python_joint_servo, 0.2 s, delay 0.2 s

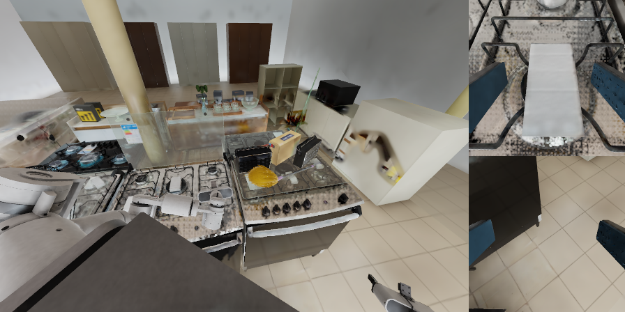R joints -100 78 101 -96 24 44 -14, 505 -413 -23, 72 1 -70, 2 -100 0, 94. L joints 48 74 -10 -78 3 93 -109, 531 424 65, 58 50 -64, 65 -76 -1, 75. Torso joints 368. Base. Head 28 38. Camera 49 25 770, 70 38 -60, 48 -88 0
right.servo_j([-1.742, 1.354, 1.757, -1.679, 0.422, 0.761, -0.251])
right.gripper.move(0.094)
left.servo_j([0.840, 1.296, -0.179, -1.367, 0.046, 1.616, -1.899])
left.gripper.move(0.075)
torso.move(0.368)
base.move(0.000, 0.000, 0.000)
head.move(0.487, 0.660)

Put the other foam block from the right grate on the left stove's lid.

left.servo_j([0.851, 1.307, -0.164, -1.318, 0.053, 1.578, -1.921])
left.gripper.move(0.066)
